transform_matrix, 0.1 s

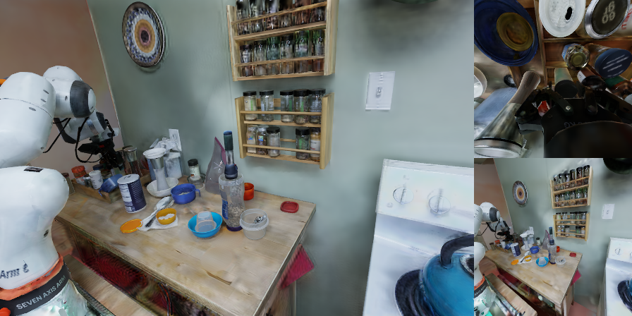R 527 557 91, 21 -1 -98, 0 100 -1, 63. Camera -70 -618 519, 77 54 -35, 54 -83 -9
matrix: -0.978 -0.004 0.209 0.527 -0.006 1.000 -0.005 0.557 -0.209 -0.006 -0.978 0.091; gripper: 0.063

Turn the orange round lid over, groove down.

matrix: -0.980 -0.005 0.201 0.527 -0.005 1.000 -0.002 0.557 -0.201 -0.003 -0.980 0.102
